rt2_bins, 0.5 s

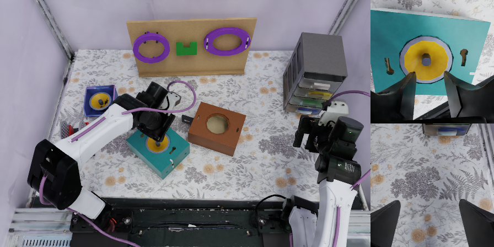R 228 -360 201, 82 -11 -56, -13 -99 -1, 79. L 264 126 132, 31 -24 -92, -57 -82 2, 39. Camera -173 12 972, 50 2 -87, 1 -100 -2

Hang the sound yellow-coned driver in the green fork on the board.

0 128 128 128 128 128 128 23 128 128 129 128 128 128 143
